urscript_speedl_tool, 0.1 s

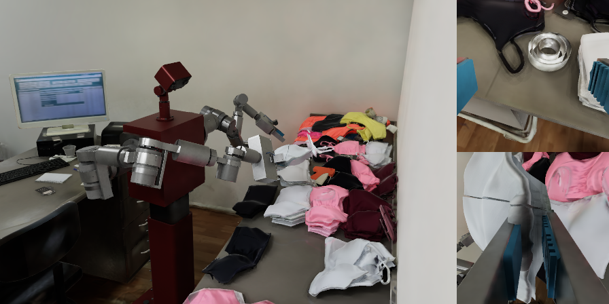R 181 561 1408, 55 43 72, 14 80 -58, 13. L 283 713 2185, 77 63 -5, -6 -1 -100, 74. Base. Camera 848, 0 34 94, 100 0 0

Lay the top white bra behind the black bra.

speedl(in_tool([0.122, 0.202, -0.182, -0.09, 0.01, -0.03]), a=5) # right
rq_move(255) # right
speedl(in_tool([0.000, 0.000, 0.000, 0.00, 0.00, 0.00]), a=5) # left
rq_move(0) # left
set_base([0.000, 0.000, 0.00])
